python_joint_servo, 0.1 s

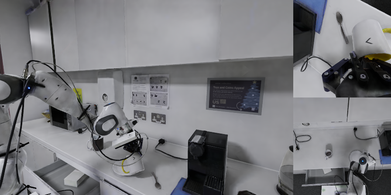R joints -26 -6 -3 -139 -17 159 -45, 505 -282 124, 33 -31 -89, -42 79 -44, 10. Camera -102 -773 562, 80 58 -14, 58 -81 -1
arm.servo_j([-0.445, -0.106, -0.057, -2.431, -0.290, 2.773, -0.785])
arm.gripper.move(0.010)

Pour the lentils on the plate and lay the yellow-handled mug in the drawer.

arm.servo_j([-0.504, -0.174, -0.014, -2.474, -0.458, 2.773, -0.632])
arm.gripper.move(0.000)
